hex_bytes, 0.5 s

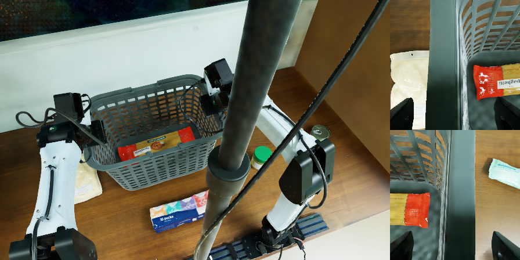R 62 629 575, -18 80 57, 94 -3 35, 69. L -328 629 445, -20 80 57, 95 2 31, 69. Camera 886, 0 80 60, 100 0 0

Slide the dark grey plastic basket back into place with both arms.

8008008007FC7FF7F85617FF7FB80180080080054D
